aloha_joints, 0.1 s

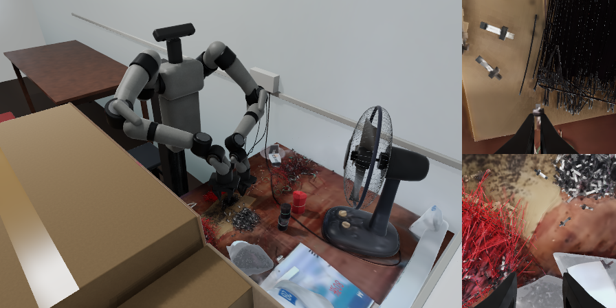R joints -56 48 -64 -102 -22 7 -75, 456 -143 164, 0 0 -100, 81 59 0, 30. L joints -39 23 -72 -100 -3 74 -42, 370 33 30, 0 -1 -100, -98 -19 0, 4. Camera 1103 -692 942, -61 55 -56, 67 74 0
[-0.675, 0.408, -1.252, -1.753, -0.053, 1.297, -0.731, 0.04, -0.983, 0.836, -1.119, -1.774, -0.384, 0.129, -1.313, 0.33]

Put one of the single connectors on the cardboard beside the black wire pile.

[-0.676, 0.412, -1.272, -1.749, -0.004, 1.292, -0.676, 0.00, -0.982, 0.836, -1.117, -1.774, -0.384, 0.128, -1.313, 0.33]
